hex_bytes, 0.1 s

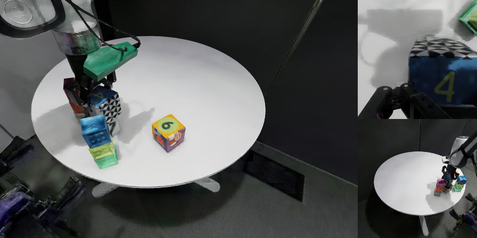R -206 365 386, 0 100 0, -48 0 -88, 68. Camera 493, 5 74 67, 100 -7 0

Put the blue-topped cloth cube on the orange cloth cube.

8048117A9800800800AC4
